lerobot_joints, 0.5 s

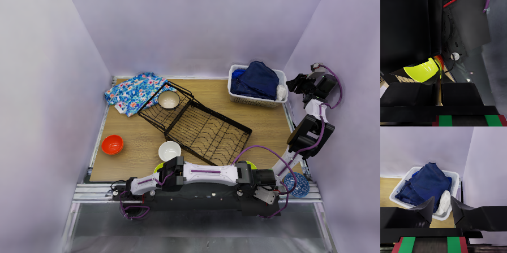R joints -34 115 92 6 -42 -5, 532 -519 214, 96 17 -22, 15 -98 -12, 45. L joints -90 135 125 -59 -2 32, 32 -216 81, 5 -37 -93, -85 47 -23, 4. Camera -162 36 949, 49 -1 -87, 0 -100 1
{"right_j1.pos": -33.7, "right_j2.pos": 115.2, "right_j3.pos": 91.9, "right_j4.pos": 6.0, "right_j5.pos": -42.4, "right_j6.pos": -5.2, "right_grip.pos": 53, "left_j1.pos": -89.6, "left_j2.pos": 134.6, "left_j3.pos": 125.0, "left_j4.pos": -58.6, "left_j5.pos": -2.4, "left_j6.pos": 31.6, "left_grip.pos": 5}

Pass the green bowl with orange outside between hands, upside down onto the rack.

{"right_j1.pos": -33.6, "right_j2.pos": 115.5, "right_j3.pos": 91.5, "right_j4.pos": 5.1, "right_j5.pos": -42.8, "right_j6.pos": -5.0, "right_grip.pos": 54, "left_j1.pos": -88.0, "left_j2.pos": 131.7, "left_j3.pos": 132.5, "left_j4.pos": -68.8, "left_j5.pos": -1.4, "left_j6.pos": 33.3, "left_grip.pos": 0}
